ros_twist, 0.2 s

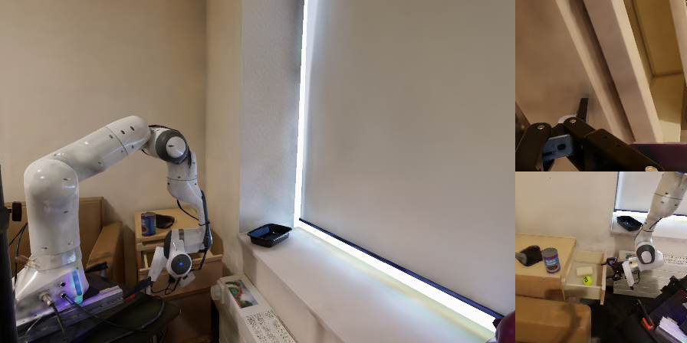R 506 64 -85, 58 68 -45, 53 10 84, 86. Camera -374 -823 518, 88 45 -12, 46 -89 2

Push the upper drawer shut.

twist: {linear: {x: 0.108, y: 0.118, z: -0.002}, angular: {x: 0.41, y: -0.08, z: -0.56}}
gripper: {position: 0.086}
